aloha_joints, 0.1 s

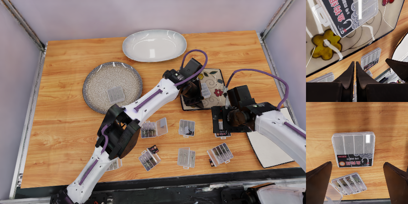R joints 12 88 49 -38 3 11, 259 -258 36, 24 -2 -97, 1 -100 2, 86. L joints -45 147 131 -44 20 -52, 360 -168 55, 9 -58 -81, 1 -81 59, 0. Camera 50 43 795, 40 -1 -91, -2 -100 0
[-0.780, 2.561, 2.288, -0.763, 0.354, -0.905, 0.00, 0.207, 1.527, 0.855, -0.656, 0.060, 0.195, 0.99]

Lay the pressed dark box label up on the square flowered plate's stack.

[-0.754, 2.520, 2.313, -0.761, 0.387, -0.875, 0.00, 0.212, 1.519, 0.888, -0.611, 0.046, 0.177, 1.00]
